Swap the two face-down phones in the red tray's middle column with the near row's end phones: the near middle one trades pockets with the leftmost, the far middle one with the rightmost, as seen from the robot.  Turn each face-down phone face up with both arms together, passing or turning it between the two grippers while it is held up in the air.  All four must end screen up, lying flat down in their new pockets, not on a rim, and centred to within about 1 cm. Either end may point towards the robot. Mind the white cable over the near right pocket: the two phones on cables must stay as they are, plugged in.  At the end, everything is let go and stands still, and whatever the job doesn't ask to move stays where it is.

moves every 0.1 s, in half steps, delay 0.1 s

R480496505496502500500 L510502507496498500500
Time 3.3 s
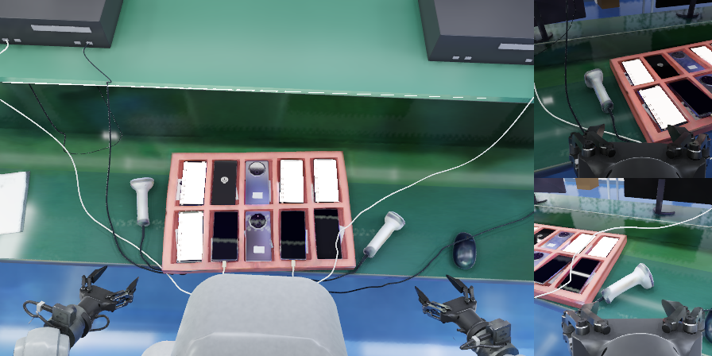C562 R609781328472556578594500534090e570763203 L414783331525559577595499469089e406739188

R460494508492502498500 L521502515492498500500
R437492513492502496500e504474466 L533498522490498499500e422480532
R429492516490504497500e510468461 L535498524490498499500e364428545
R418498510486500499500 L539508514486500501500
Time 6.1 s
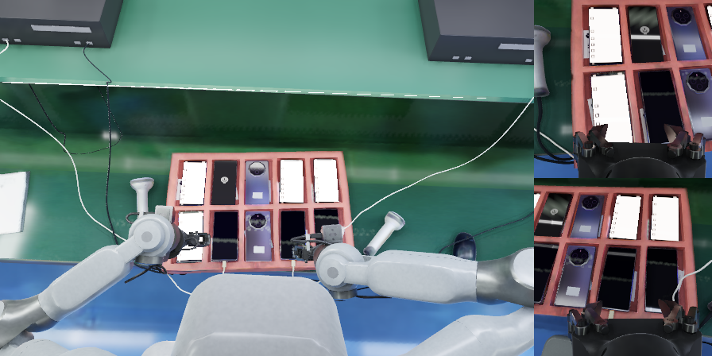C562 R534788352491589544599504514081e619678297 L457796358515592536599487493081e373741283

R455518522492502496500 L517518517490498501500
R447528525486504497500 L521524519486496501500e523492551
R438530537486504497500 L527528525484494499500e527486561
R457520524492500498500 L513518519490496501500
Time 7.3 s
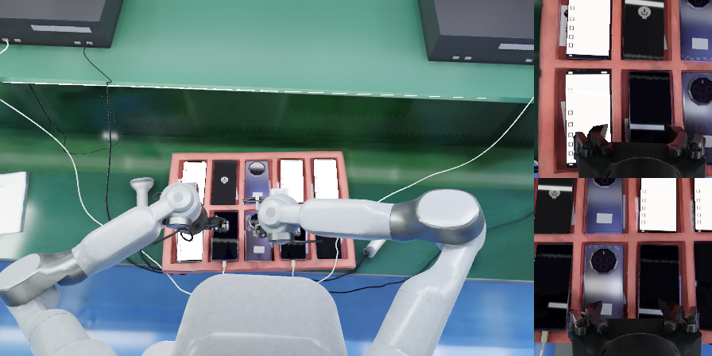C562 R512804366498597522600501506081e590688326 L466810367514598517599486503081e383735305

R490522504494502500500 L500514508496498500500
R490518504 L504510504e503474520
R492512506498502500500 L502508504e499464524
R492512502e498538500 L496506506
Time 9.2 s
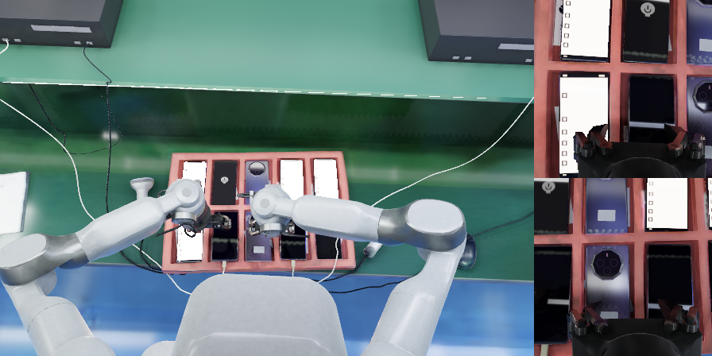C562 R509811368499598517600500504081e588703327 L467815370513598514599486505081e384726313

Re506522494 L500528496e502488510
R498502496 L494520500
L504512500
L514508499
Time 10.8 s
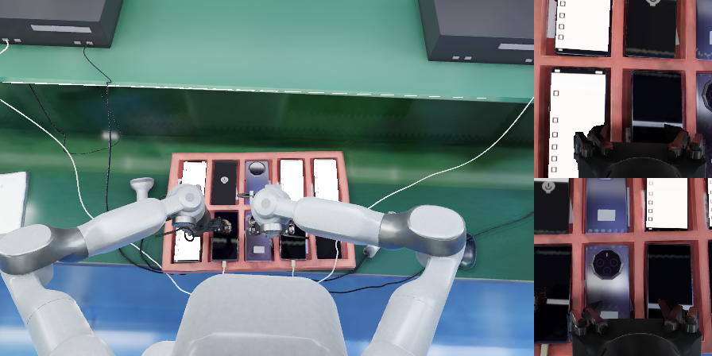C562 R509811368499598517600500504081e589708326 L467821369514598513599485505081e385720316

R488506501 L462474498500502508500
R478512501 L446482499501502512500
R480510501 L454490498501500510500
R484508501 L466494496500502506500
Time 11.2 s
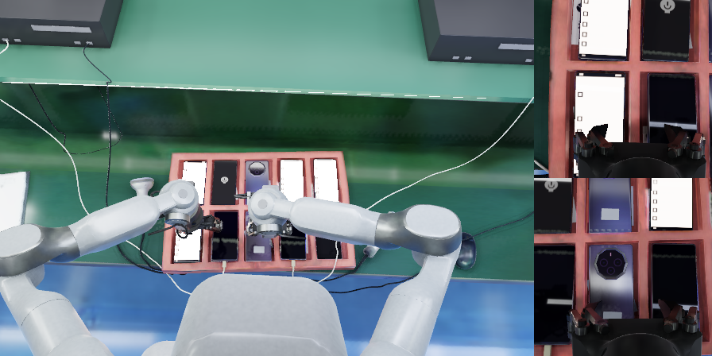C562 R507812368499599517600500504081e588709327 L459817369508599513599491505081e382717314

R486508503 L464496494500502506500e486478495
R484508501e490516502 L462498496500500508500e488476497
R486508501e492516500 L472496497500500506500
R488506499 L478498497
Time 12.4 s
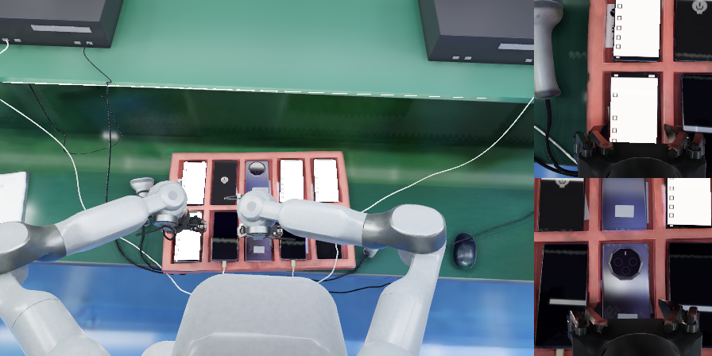C562 R501815368499599517600500504081e582713328 L447816369500599514600499505081e378710313

hold
hold
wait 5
R498508500500500502500 L500516498500504502500
R498514500500500506500 L500530496500508502500
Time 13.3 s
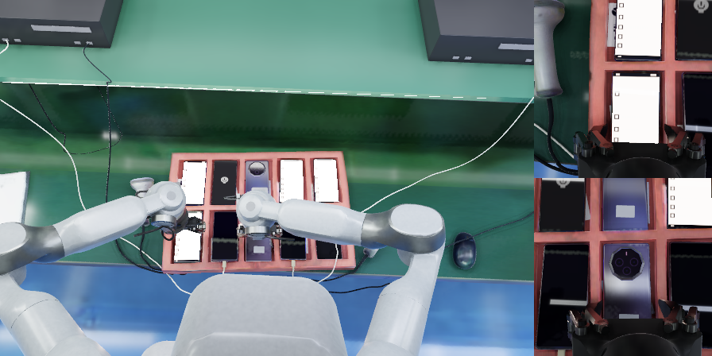C562 R500815368499598517600500504081e582713328 L447816369500599514600499504081e377710312

R502522498498500508500 L500532494
R506526498498500508500 L500526496
R506526498 L502516500500498502506
R506524498 L502512498500498502506e509488514
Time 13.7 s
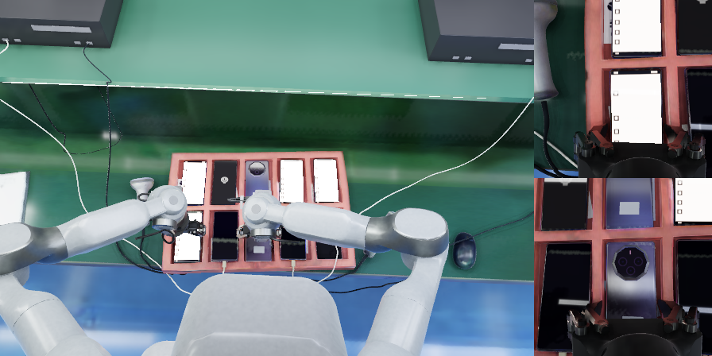C562 R500819368494598517600506504081e584715327 L446821368500599515600500501082e378711313

R502518498500500498506 L502514498e509486514
R498512498500500498506 L498514502
R496512498500500496505e490518501 L498514502
R500514500500500492500e484518503 L500512502
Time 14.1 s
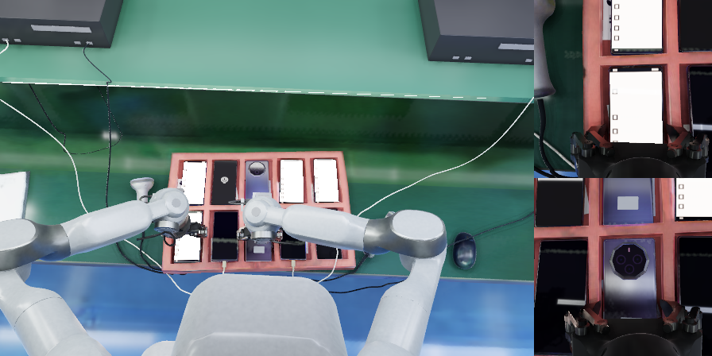C562 R500822368495598518600505504086e584717327 L447823368499599514600500502087e380710315

R498512496500500494500 L502512500498500500493
R500508498500500496500 L502508500498500500493
R500508498500500498493 L500506498500500500495e504484510
R500508498500502498493 L502504498e504482510
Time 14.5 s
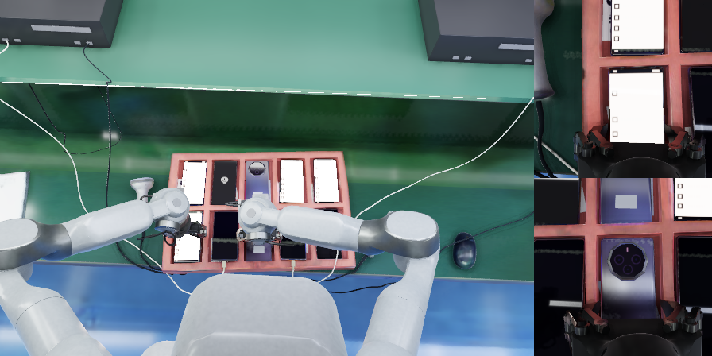C562 R501824368499598518600501504085e581719327 L446824368499599514600500502081e380710315

R500504496500500500495 L500500500500500500460
L502500500500500500460
L502500500500500500460
L502500500500500500460
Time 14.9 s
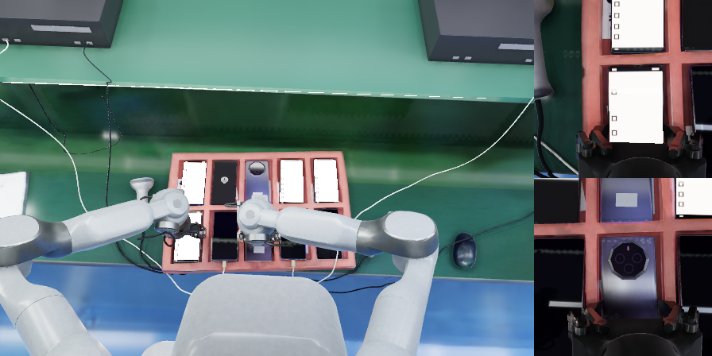C562 R500825368499598518600501503080e581719327 L446825368499599514600500502077e381708316

L502500500500500500460
R502502500498500500460 L502500500500498500490
R502502500498500500460 L502500500500494500490
R502496500506502500460 L500492502506496500490
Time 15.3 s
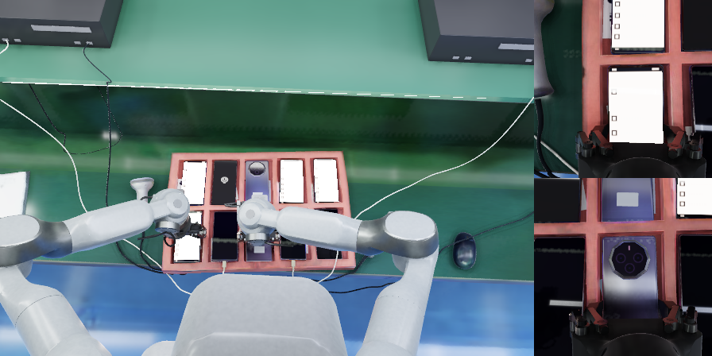C562 R500825368498598518600501504077e581719327 L447825368499599514600501503077e381708316

R502490500514502499460 L500486502514498499490
R500484498516500499460 L500484500514500499490
R496480500516498501490 L500484500510500499490
R494474504510498501490 L498478504
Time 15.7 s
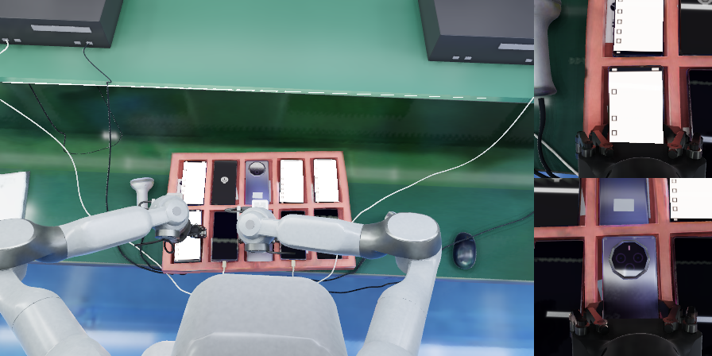C562 R501823368500596526600500503077e583718327 L447823368499598521600500504077e379708314

R496470506e502472506 L497470510
R500450508502500506490e518460503 L506468510
R504432510502498510490 L514470507
R513432511503498524490 L520474505
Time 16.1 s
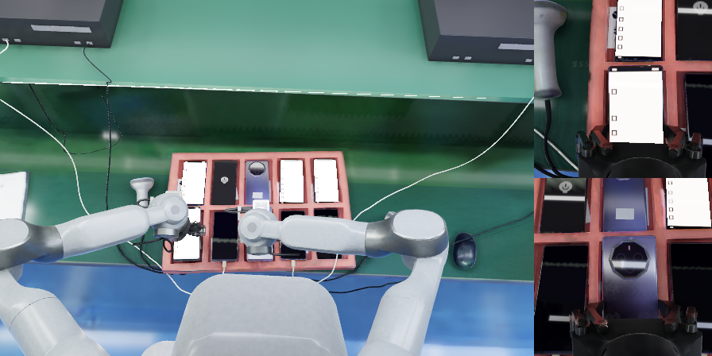C562 R501816368497596529600502504077e586714326 L447818368499597522600500505077e378706314

R515436513504498536490 L522474507
R533442512502498536490 L534474506
R537442514502498538490 L544476506
R539442516502500538490 L552476505
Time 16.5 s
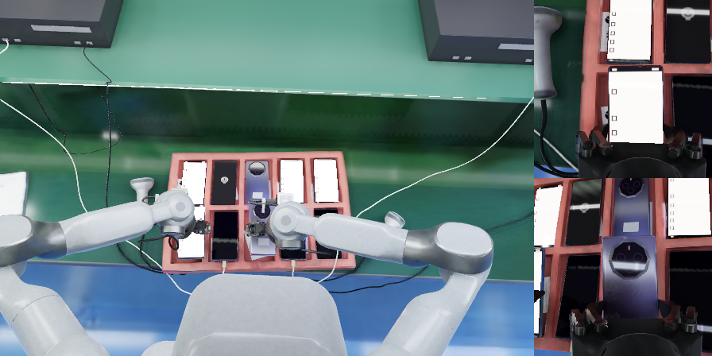C562 R503805368474592528596525508077e603709315 L452814369498597522600500505077e380705316

R543442514502500538490 L548476508
R545444516502500538490 L550482507
R547444516502500536490 L552488507
R549446518502500536490 L550492507
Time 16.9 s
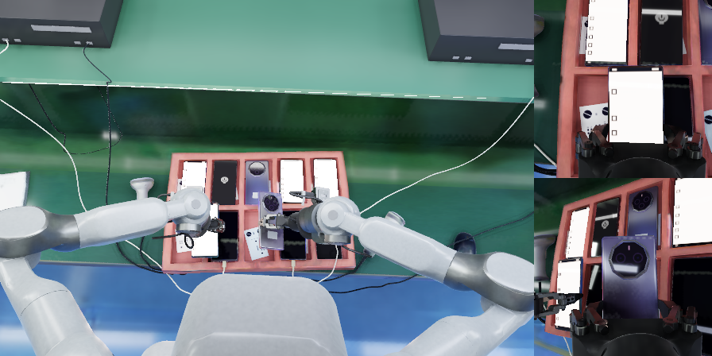C562 R509794369448581527585551511077e619706298 L462811369499597523600500504077e386706321

R549446518502500536490 L550492507e533524520
R551448517502502536490e531478440 L550496505498500500490e535528518
R549450518502500538490e524480451 L552500505
R547452516502498536490 L550502505
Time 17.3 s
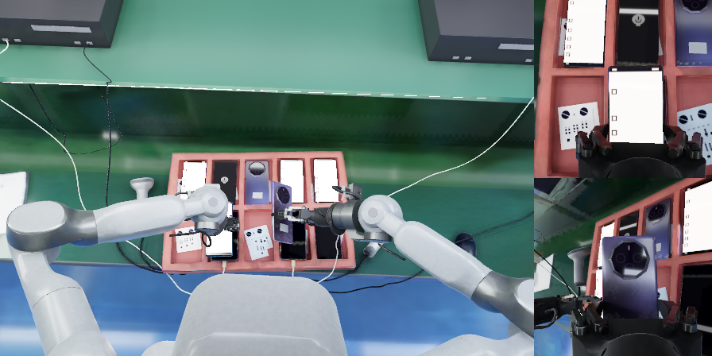C562 R516784371427564526568572513077e626704285 L473810369499598522600500504077e393709326

R547456518502500536490 L548502506
R541458514500500536490 L550504505
R539460514500498536490 L550506505
R533462512502498538490 L548506506
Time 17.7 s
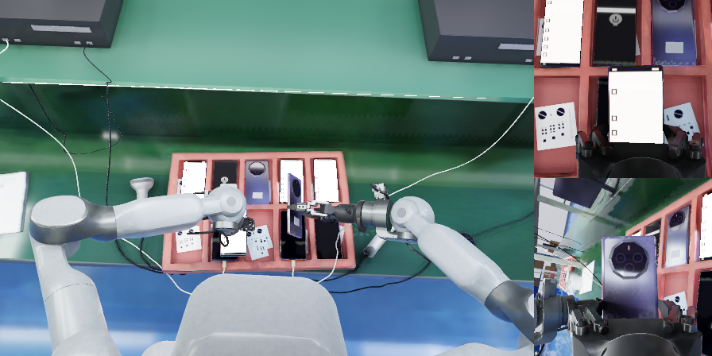C562 R523775372413542524546587515077e628703280 L483811370499598522600500504077e401711330

R529466513502498538490e493500520 L548506504
R514484509499498520490e493492522 L528504505e524516507
R510486509501498516490 L524506505e522518505
R504470508503498524490 L526508507
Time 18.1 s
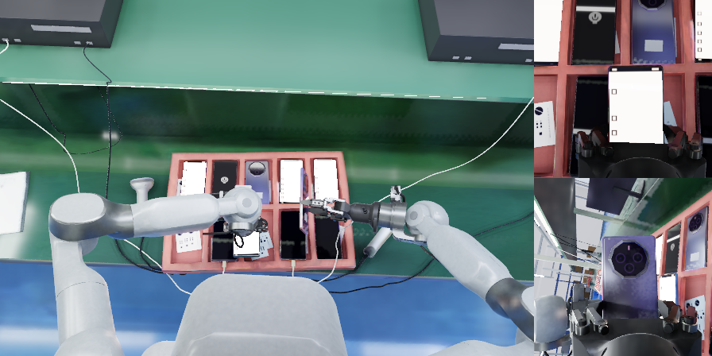C562 R528769373405523523526595516077e628704282 L491813370499598522600500504077e408714333

R508484508501498522490 L532508504
R504492504501498512490e491496524 L516504505
R500492504501498512490e489492525 L510504505
R498484506501498514490 L512502505
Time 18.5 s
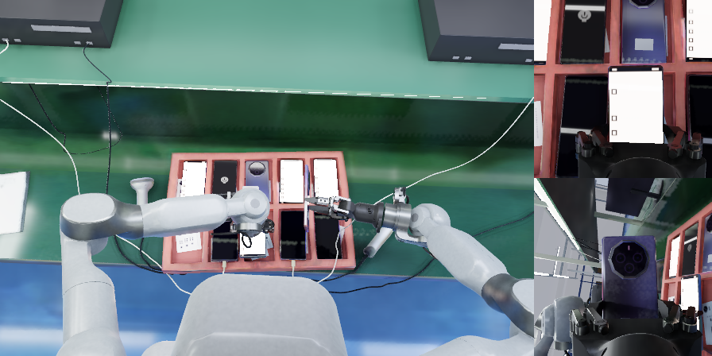C562 R529767373403510521514598517077e626705285 L496814370499598522600500504077e413716334

R498488508501500512490 L516502503
R498490504501500510490 L512502503
R498490502501498510490 L510502503
R498490504502498510490e489494525 L510502503
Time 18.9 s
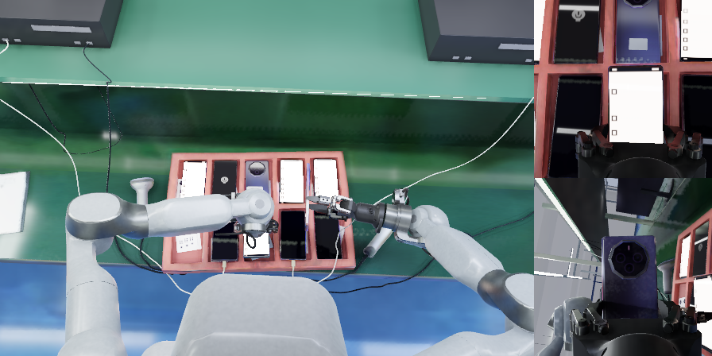C562 R529765374402503521507598516077e625706288 L498815370499598522600500504077e415717334

R498492504502500508490e489490527 L510502505
R498492504500498506490 L510502505
R498488504 L504500504
R498492504
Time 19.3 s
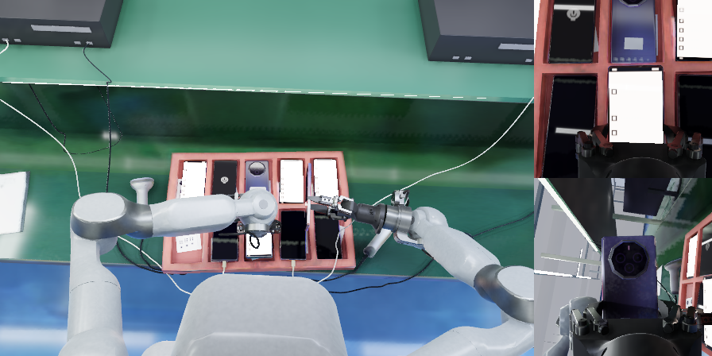C562 R530765374402498520502599517077e623705292 L500816370499598522600500504077e417717335

R496492504 L500498504
R496492504 L500498504
R498492504
R498492502
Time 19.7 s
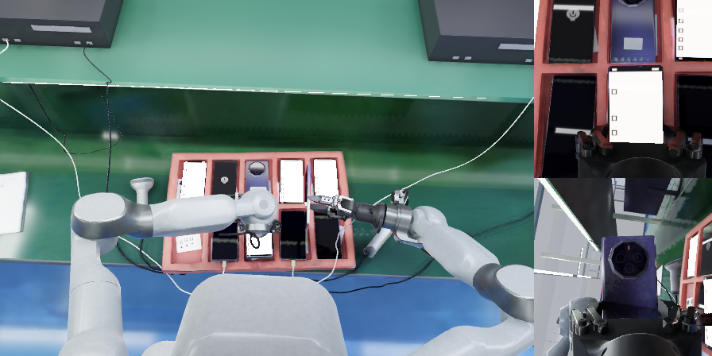C562 R529765374402498520502599517077e623705292 L500816370499598522600500504077e417717335

R498494502
R500496502
hold
hold
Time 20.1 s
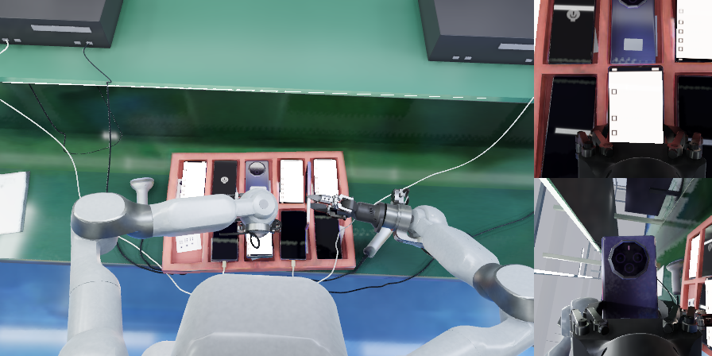C562 R529764374402498520501599517077e623705292 L500815371499598522600500504077e417717335

hold
L500508500498500500490
L498514500
L500520496
L500522496
L500520492
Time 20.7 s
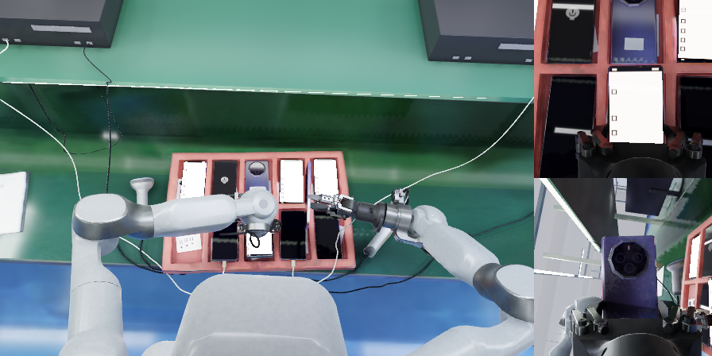C562 R529764374402498520501599517077e623705292 L500818371499598521600500504077e417718334

L499516488
L501516488496502500490
L501520490492502500490
L500520496492500500490
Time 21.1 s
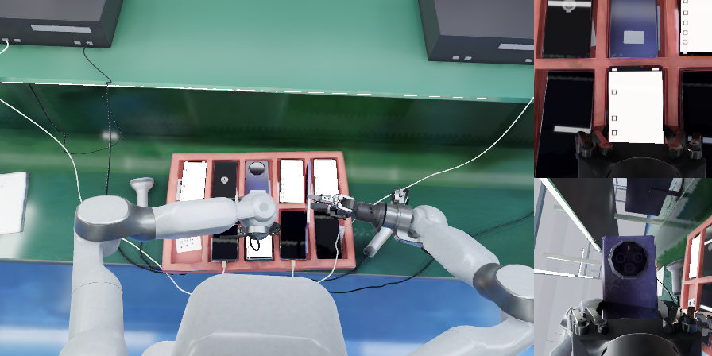C562 R529764374402498520501599517077e623705292 L500821370499598520600500504077e418720334

L498520498492500498490e504520494
L500514496492500498490e502520494
L500510498494500500490
L500504500498500500514
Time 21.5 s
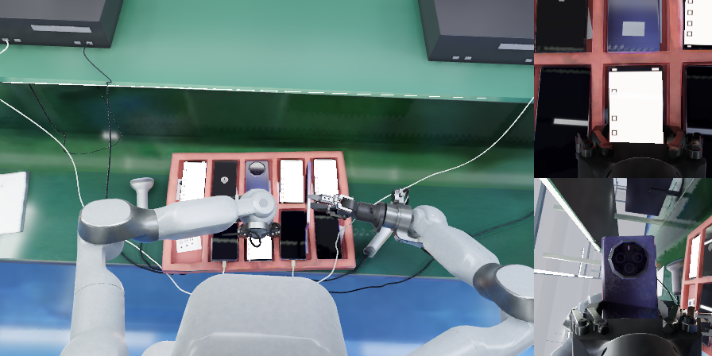C562 R529764374402498520501599517077e623705292 L500824369499599515600500504077e419723333

hold
L502502496
L498502496498500500495
L498502496498500500494
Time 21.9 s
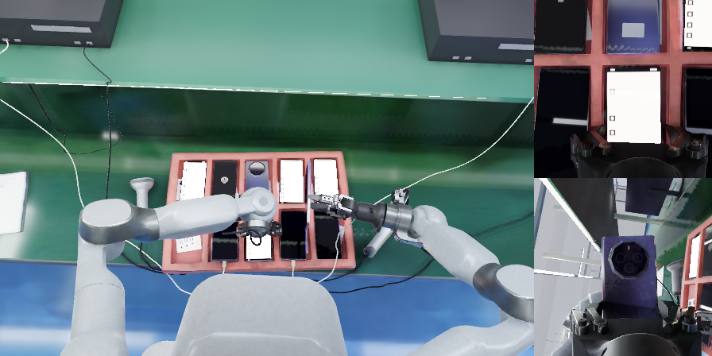C562 R529764374402498520501599517077e623705292 L500824369500599514600500504086e419723333

hold
hold
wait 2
L500496500
L500490500
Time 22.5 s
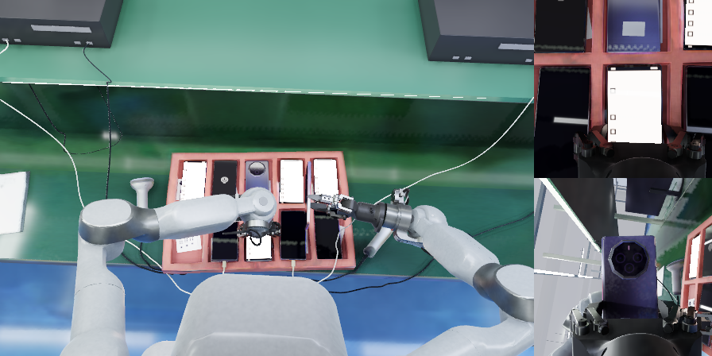C562 R529764374402498520501599517077e623705292 L500824369500599514600500504081e419723333

L500472502
L500456504
L504442508504502492500
L504438508503502484500e453492488
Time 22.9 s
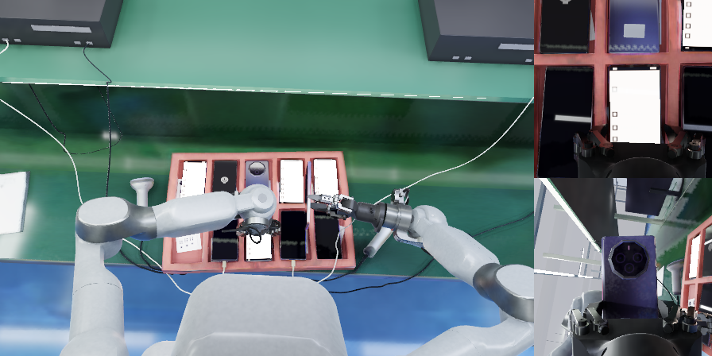C562 R529764374402498520501599517077e623705292 L500819369501599513600499504081e416721333

L504438508503504474500e431502475
L510442505504504464500
L508446506504504462508
L508446506504506464508
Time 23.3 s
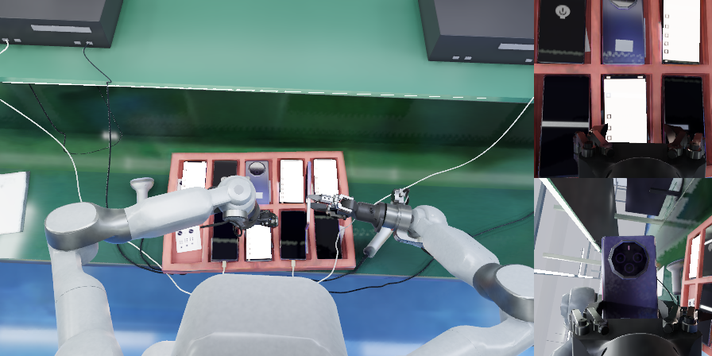C562 R529764374402498520501599517077e623705292 L502807370521597515598478501082e404720328

L510444509504506464506
L510444509502506464500e446512459
L511444511502504464500e452512460
L513446511504504464500
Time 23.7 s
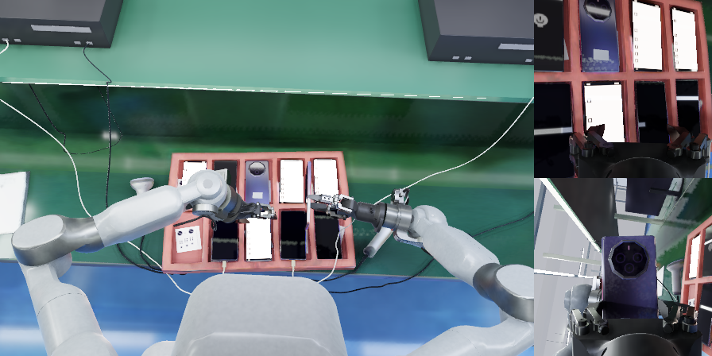C562 R529764374402498520501599517077e623705292 L504796372547587515588453497088e391721321

L513448513504504464500
L515450513504504464500
L513452515504504466500
L513454515502504466500e481498485
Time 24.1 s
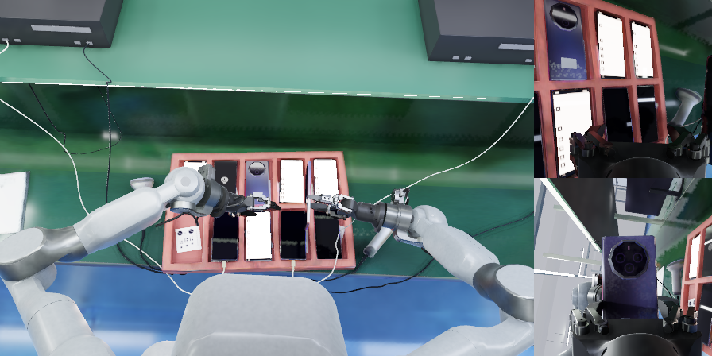C562 R529764374402498520501599517077e623705292 L508785374570570515572431492088e384723314

L515456517502502464500e488496491
L515462517502502466500
L517466515502504466500
L521466515502504466500
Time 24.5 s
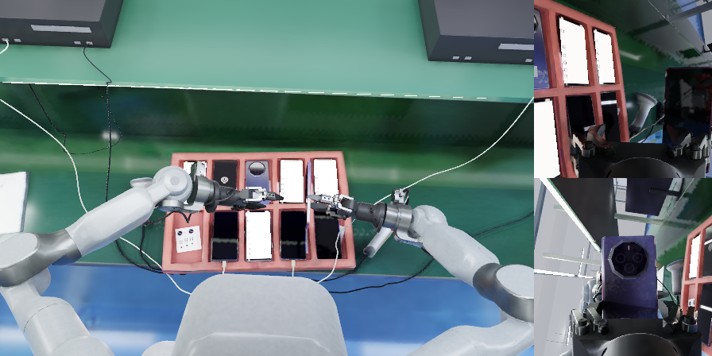C562 R529764374402498520501599517077e623705292 L513775376586548513550414489088e382724312

L525466515502502466500e512510507
L529468513502504464500e519508513
L529478511504504466500
L529482511502504466500
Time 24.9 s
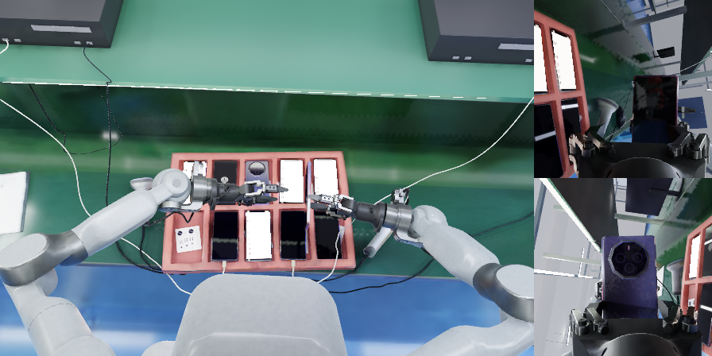C562 R529764374402498520501599517077e623705292 L519767379597523511524404486088e385727312

L524492507501502476500
L518496509501500486500e521498519
L516494505501500490500e515484523
L514498501502502492500
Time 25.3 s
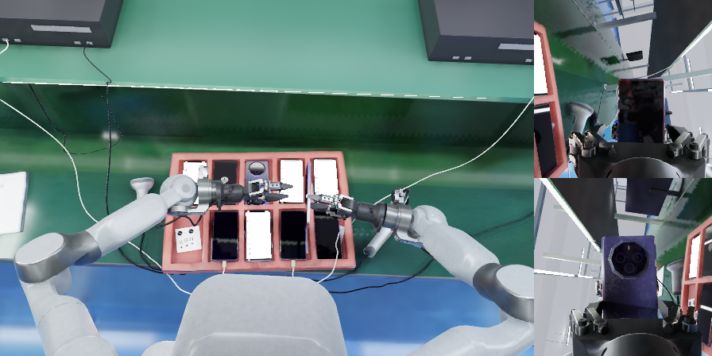C562 R529764374402498520501599517077e623705292 L523764379599506510507401485088e390731315

L512496501502502492500
L512498503502500494500
L514498501502500494500e515488517
L512498501502502494500e515484519
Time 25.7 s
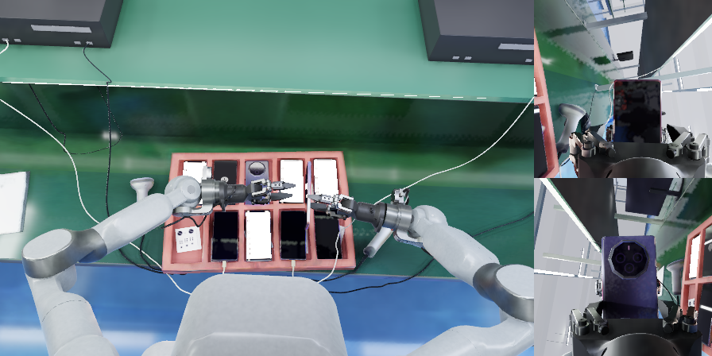C562 R529764374402498520501599517077e623705292 L526763380600500509501401484088e393731317

L506500502
hold
hold
hold
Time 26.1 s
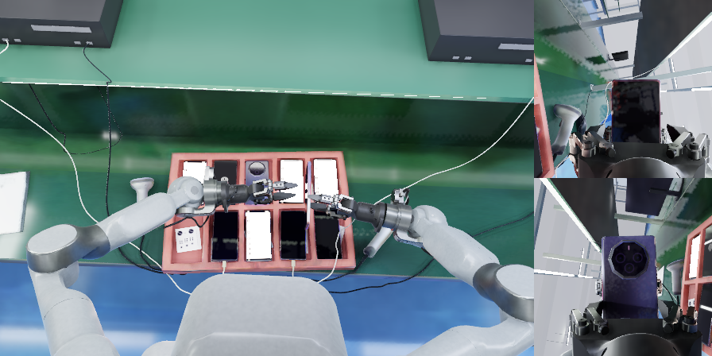C562 R529764374402498520501599517077e623705292 L527763380600498508499401484088e395730319

L512500499
L522500499498504502500
L530500496498506500500
L530498500498504500500
L526500499e519480523
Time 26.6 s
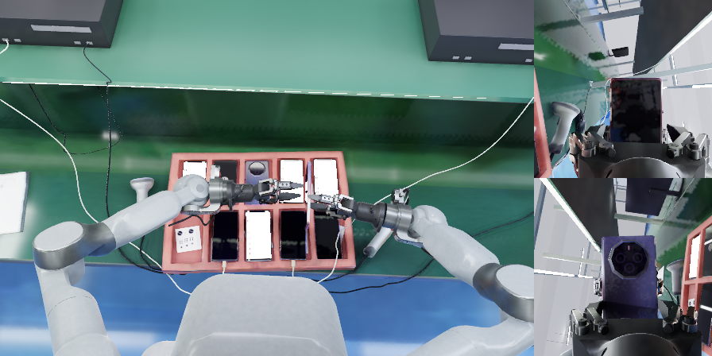C562 R529764374402498520501599517077e623705292 L531763379600498506499401485088e397729321

Re497488510 L524500499e517476521
Re495486512 L516502499
L512502499
L504500502500500500460
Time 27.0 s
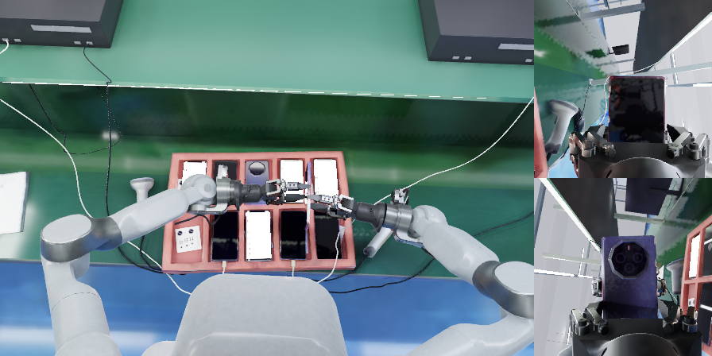C562 R529764374402498519501599517077e622704293 L535763379600499505499401485088e400727324

L502498502500500500460e502490506
L500500502500500502460e500490506
L500500500502500502460
L500502500500500500460
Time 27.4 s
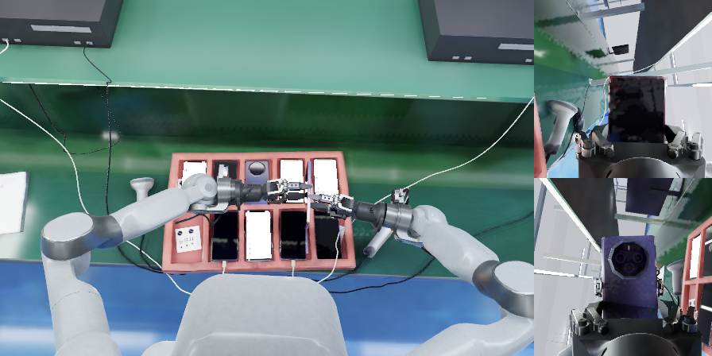C562 R529764374402497520501599517077e622704294 L536763379600498505499401485078e401726325

L500502500500500500460
R498502500500500500514
R500502500500500500513
R500500500500500500511
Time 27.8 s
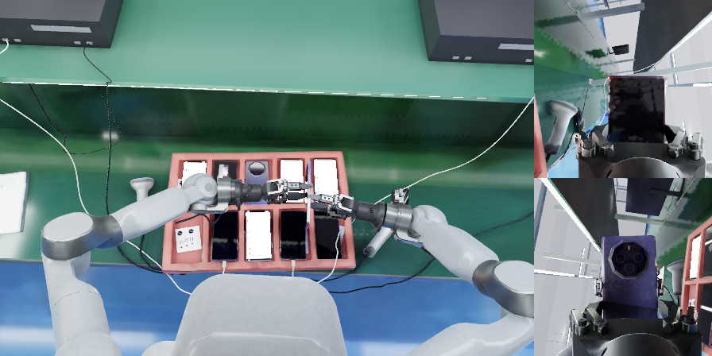C562 R529764374402497520501598517081e622703294 L536763379600499505500401485078e401726325

hold
hold
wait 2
R510502498 L492498500
R520502497 L484498501
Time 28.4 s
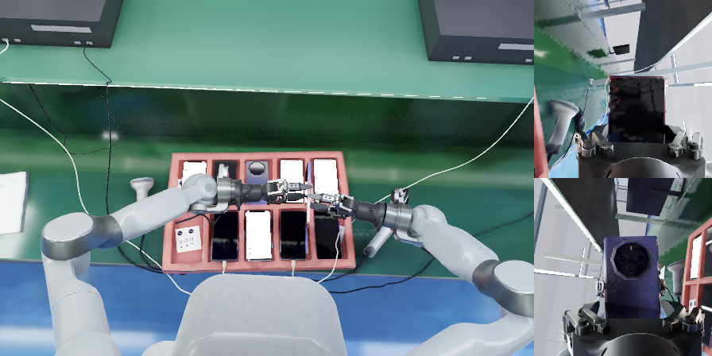C562 R529763374402497520501598518089e622703294 L536763379600499505500401485078e400726324

R528506499498502492500 L464502502500498508490
R528510499497502482500 L450504501501498514490
R524508499499500474500e513454481 L438502499501496524490e445440487
R518506499498500470500e513446481 L434506497500496532490e441430485
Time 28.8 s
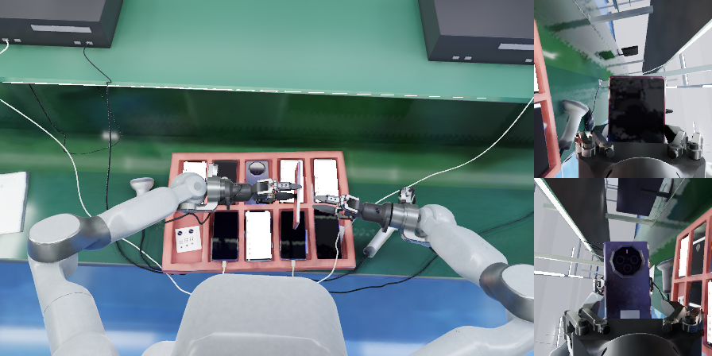C562 R534766374402506520509598516089e624700291 L527765380600507507508401486078e394722322

R510500499499500478500 L456500494501498522490
R506500500499500480500 L458502492501498520490
R508514498497500474500 L445516491499498526490
R506504500499500478500 L448508499501496522490
